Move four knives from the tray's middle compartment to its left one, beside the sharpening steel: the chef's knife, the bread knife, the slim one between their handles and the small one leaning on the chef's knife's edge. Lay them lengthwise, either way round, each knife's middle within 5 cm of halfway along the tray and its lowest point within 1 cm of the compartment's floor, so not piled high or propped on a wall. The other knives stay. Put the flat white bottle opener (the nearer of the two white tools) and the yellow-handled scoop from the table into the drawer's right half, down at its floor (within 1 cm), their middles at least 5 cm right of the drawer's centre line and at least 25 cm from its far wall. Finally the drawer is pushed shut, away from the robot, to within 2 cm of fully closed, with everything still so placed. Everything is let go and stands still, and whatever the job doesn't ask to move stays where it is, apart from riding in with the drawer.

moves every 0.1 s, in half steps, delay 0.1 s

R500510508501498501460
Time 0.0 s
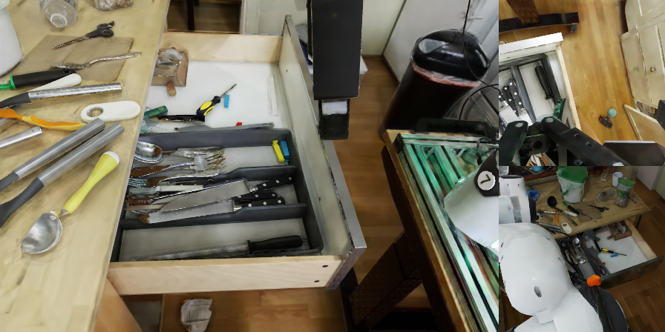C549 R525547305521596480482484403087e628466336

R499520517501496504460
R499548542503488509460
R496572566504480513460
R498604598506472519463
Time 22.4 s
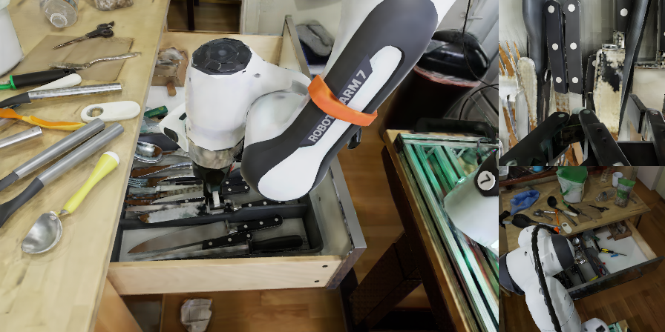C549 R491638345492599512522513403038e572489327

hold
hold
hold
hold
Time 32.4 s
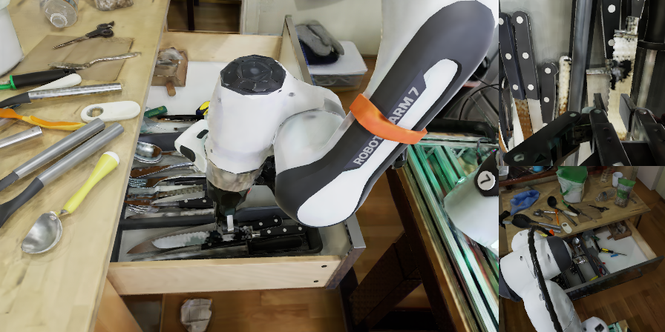C549 R497635336487599511521513403022e577485324

R514490643532490502500
R507518636531490504500
R499540622531490507500
R494552588525492506500
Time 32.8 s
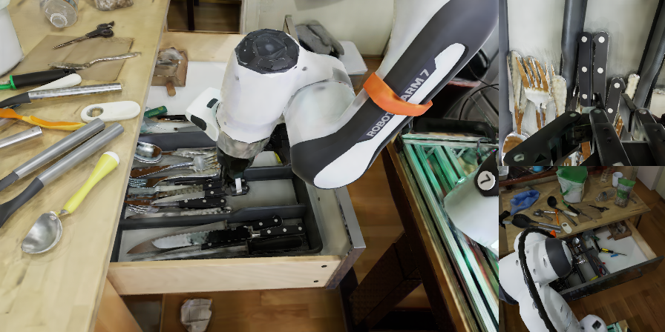C549 R499634359485595527525530408022e577486322

R491554561521492505500
R489542532513494502500
R488526517508496500500
R484512509
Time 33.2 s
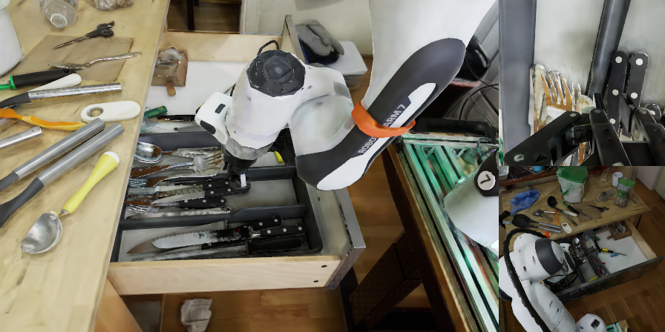C549 R500639364484593532527536411022e573490318

R483504508
R484504507
R487504507
R490506507
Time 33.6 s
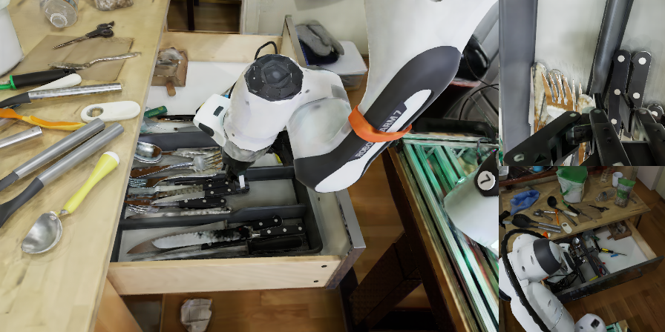C549 R499639364483593533528536411022e572491318

R494506505
R496506504
R499504501
hold
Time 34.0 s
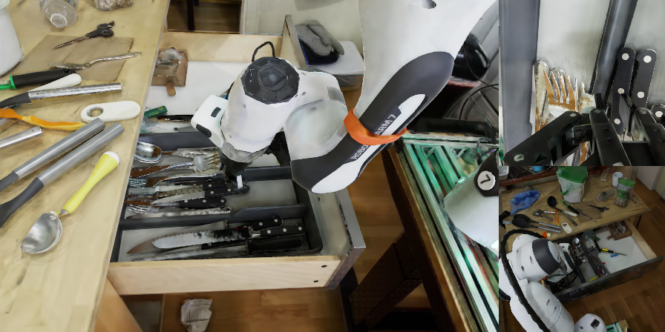C549 R498640365483593534528537412022e572492317

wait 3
R501506499499502501500
R502512496
R502522496499504501500
R502528496
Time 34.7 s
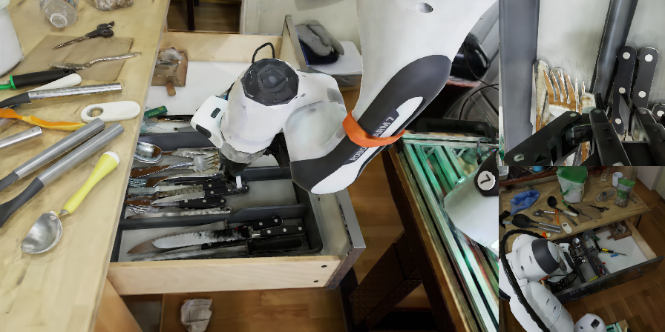C549 R498640365482592534527538411022e571493317

R502530496
R499528496
R497520497
R497514497
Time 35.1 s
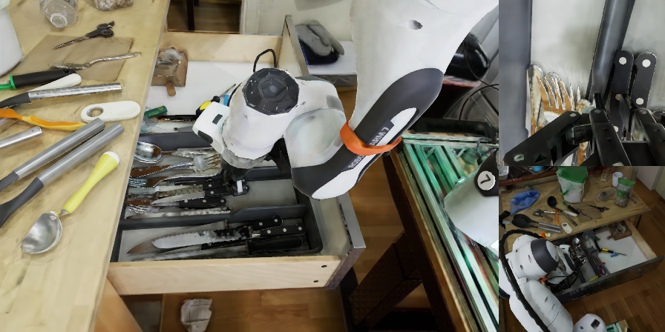C549 R498644365483592534526538411022e569495316

R497508494
R497506494
R497506494
R499506496
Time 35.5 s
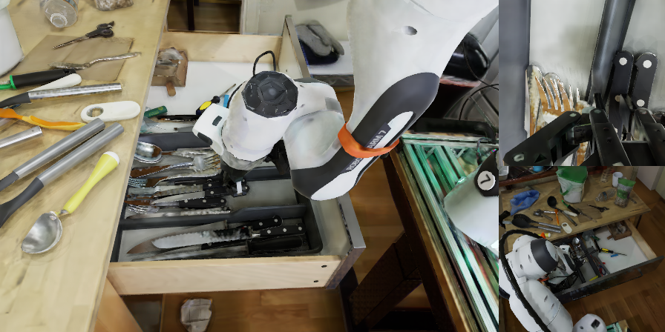C549 R498644365482592534526538411022e569496316

R499504496
R500504497
hold
hold
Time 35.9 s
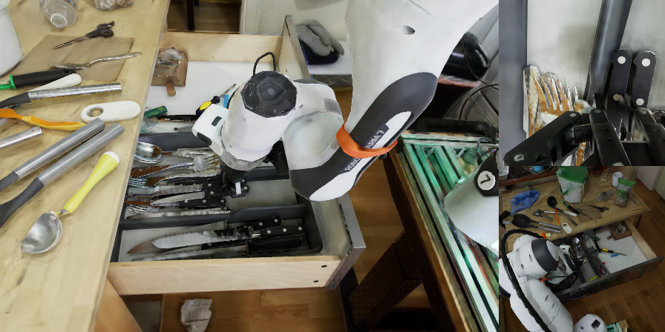C549 R498644365483593533525537411022e568496316

hold
hold
hold
R501502499
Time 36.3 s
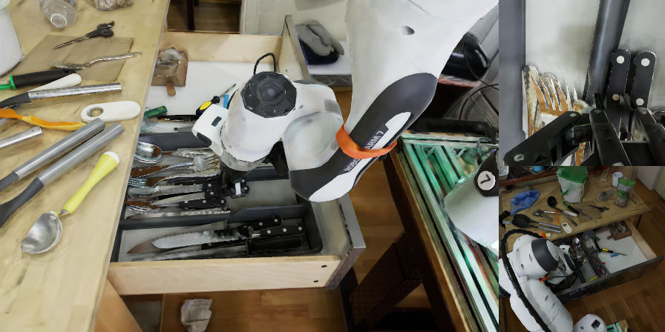C549 R498645365483593533525537410022e568496316

R503502497
R503502494
R505502490
R505502490
R505502487
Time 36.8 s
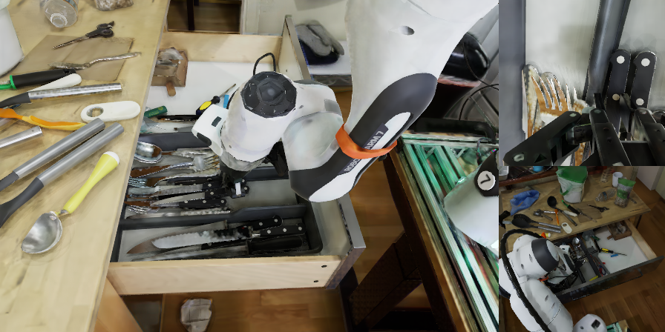C549 R498645364483593533525537411022e568496316

R505502487
R505502487
R505502487
R505502487
R505502487
R505500487
R505500487
R505500487
R506500489
R506502492
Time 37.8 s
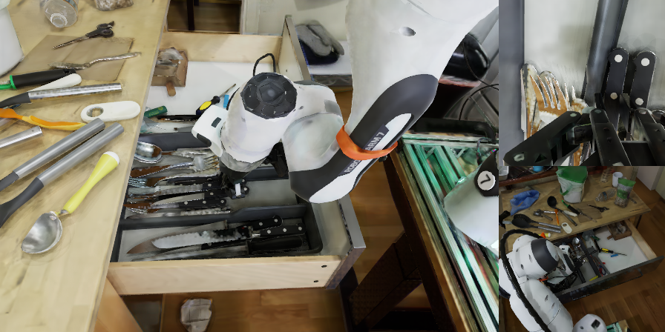C549 R498645364482593533525537411022e569496316

R507502493
R507502496
R507502496
R507502496494500497500
R507502496489500494500
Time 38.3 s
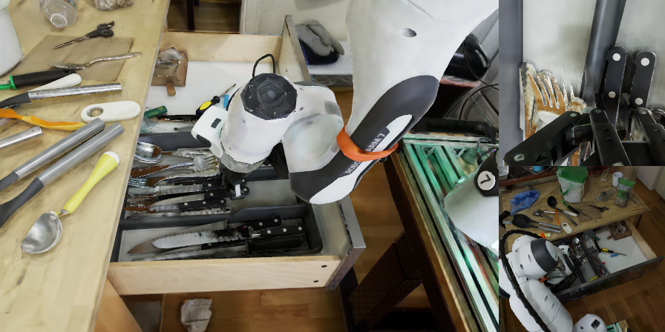C549 R498645363482593533526537411022e568495318

R507504496482500492500
R507502493475502491500
R510502493468502489500
R510502493462502486500
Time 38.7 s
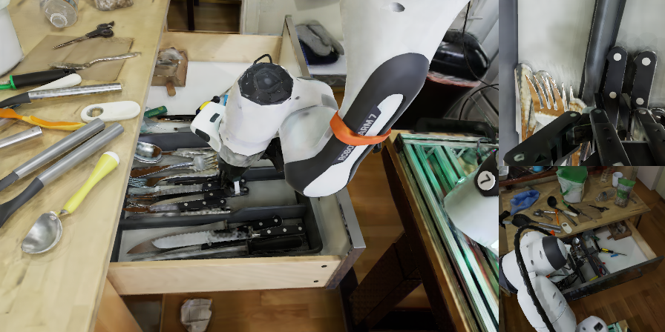C549 R497645364484596524526528408022e568493327

R512502492465500486500
R512502492471500486500
R512504492476500489500
R512504492482498489500
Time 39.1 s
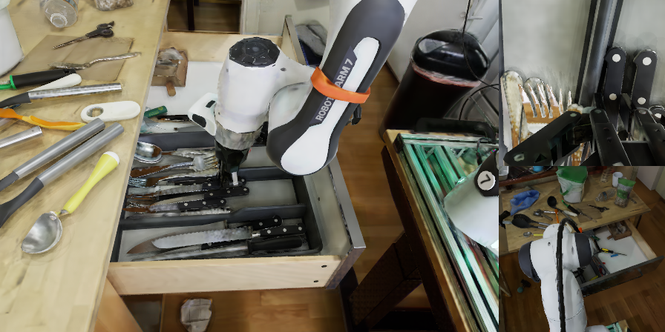C549 R498647364489599507526510404022e569491345

R510502493486498491500
R509502497488498493500
R509500497492498494500
R507500499495498494500
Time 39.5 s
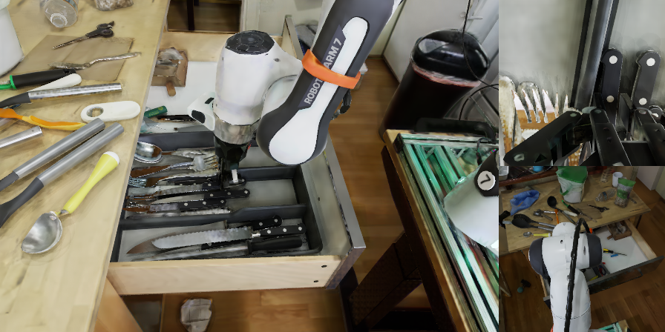C549 R498647363490599502526504404022e570492350

R507500499497498494500
R507500499499498493500
R507500499
R507500499
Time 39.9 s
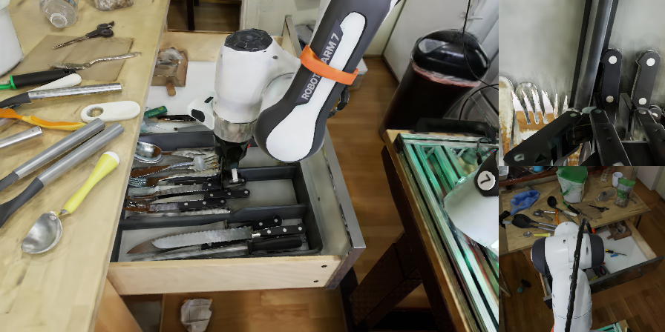C549 R498647363491600501527503404022e570492351

R507500499
R507500499
R506500500
R506500500
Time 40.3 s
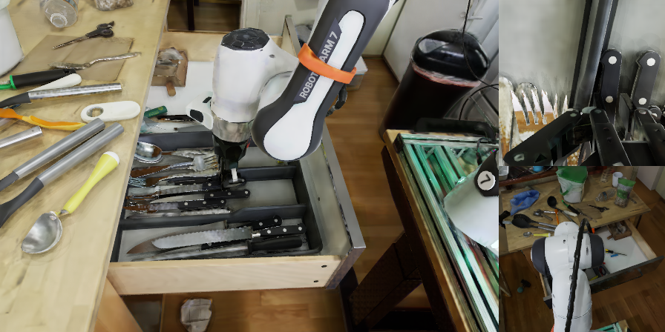C549 R498647363492600501527503404022e570492351

R506500500500500500478
R506500500500500500478
R506500500500500500480
R504498502500500500483
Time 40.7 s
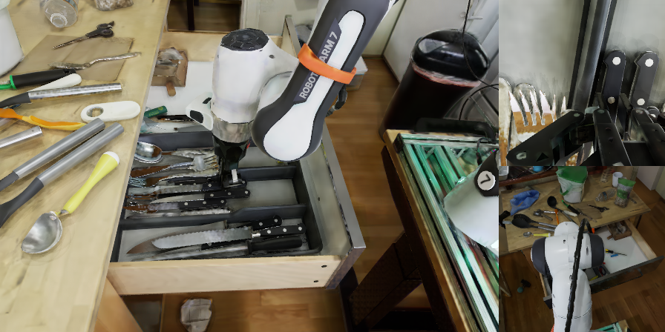C549 R498647363492600501527503404017e570492351

R504498502500500500483
R504498502500500500483
R504498502
R504498502
R504498502
R504498502
R504486502
R504472502
R504444499500502497490
R503416497497504494490
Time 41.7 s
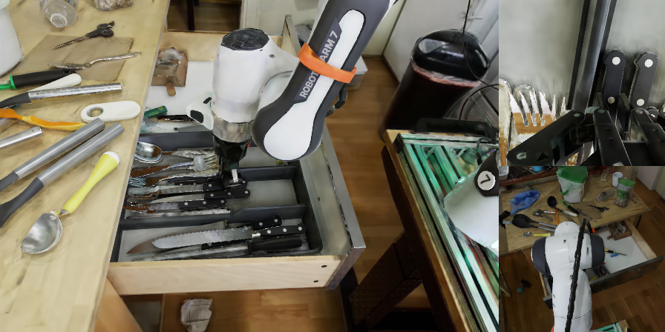C549 R499646362494600500527502404017e572490350

R500406456493508490490
R497404421489512485490
R495426387488516484490
R493448367486520483490
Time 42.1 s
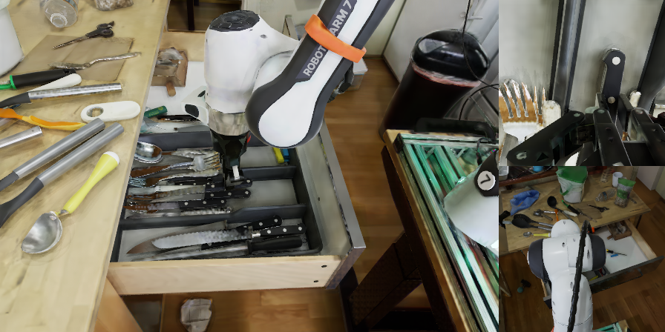C549 R501637352502600495525494403017e575486348

R488486391492518488490
R484516424496514493490
R480530470500512497490
R476536498501510499490
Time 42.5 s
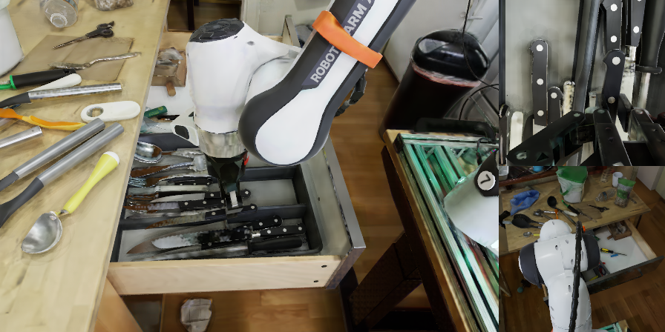C549 R504638335509599490522488403017e575486344

R470536512501510501490
R466532516501510504490
R463528519503510506490
R464526520503510506490
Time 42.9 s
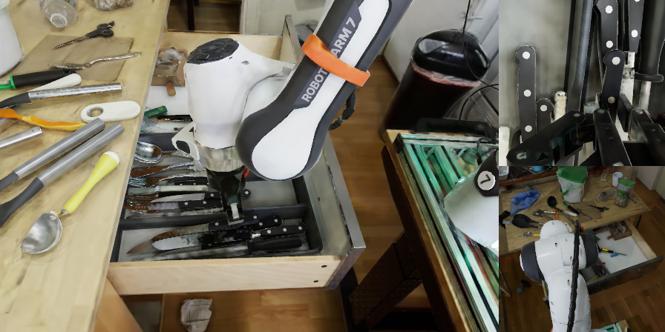C549 R504643335511599489521487403017e572488344

R464516517504508507490
R464508517504508507490
R466502516504508507490
R466500516504508507490
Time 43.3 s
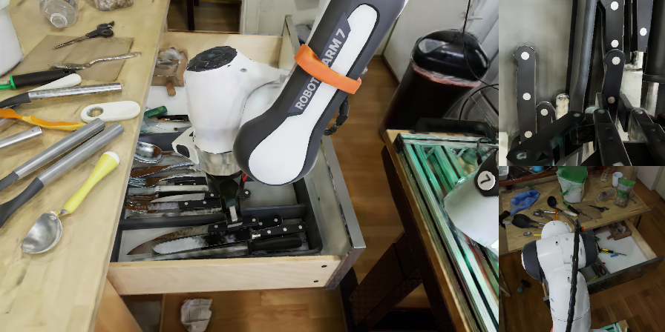C549 R504645335511599489520487403017e570490345

R467500517504508507490
R467500517504508507490
R473502515504506504490
R483502508503504503490
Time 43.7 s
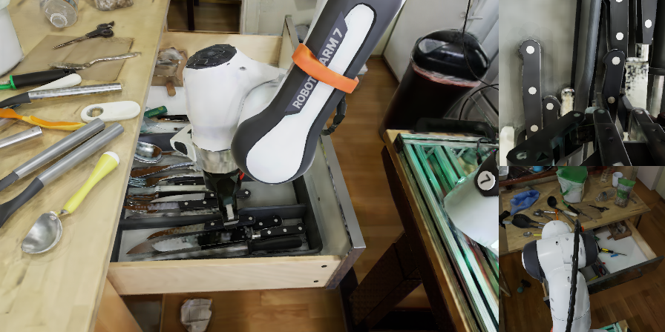C549 R501645338508599490518488402017e570491345

R490502501
R496498498
R500496497
R501496499
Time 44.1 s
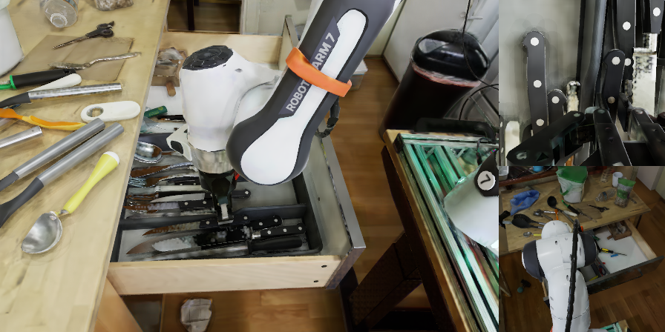C549 R499645337508599490517489402017e569491345

R503496500
R503496503
R503496503
R503496503
R503496500
R503496500
R503496500
R503496500
R503496500
R503496500
R503496500
R503496500
R503496500
R506498500
R506500500
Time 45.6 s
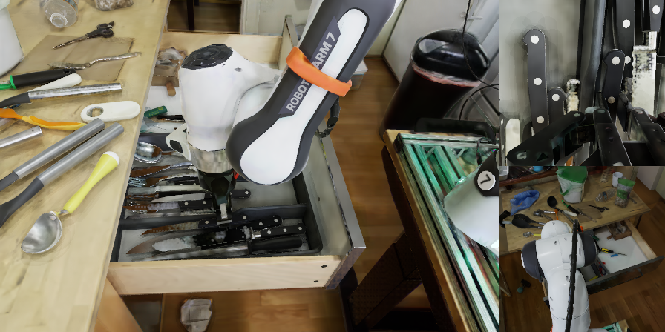C549 R499645337507599490517489402017e569491344

R506500500
hold
hold
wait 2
R500500500500500500514
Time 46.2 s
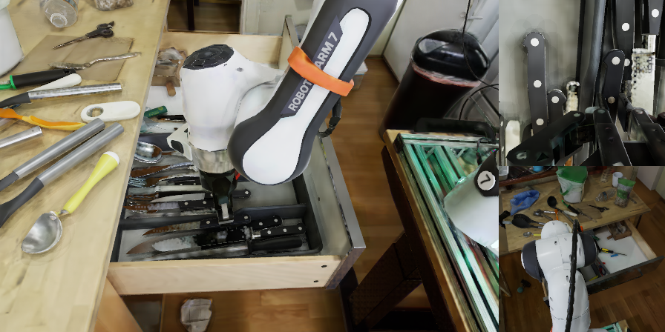C549 R500645337508599490517489402017e569491344

R500500500500500500505
R500500500500500500505
hold
hold
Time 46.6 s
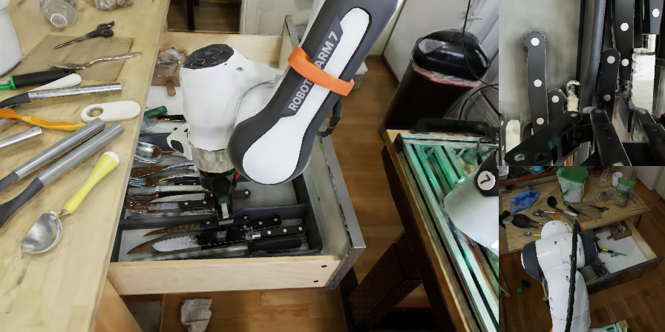C549 R500645337507599490518489402022e570491344

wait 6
R500488500
R500474500
R500442500500496500520
R500416500500490500520
R497374497500472503518
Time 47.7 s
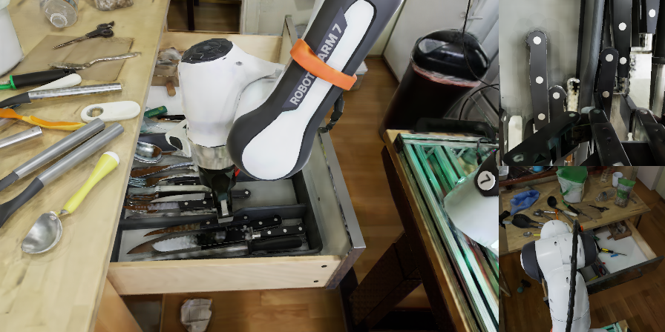C549 R499640338508599491519489402033e573488344

R493344493501456504509
R482322487501444507500
R471310481503436509500
R447314473503432509500
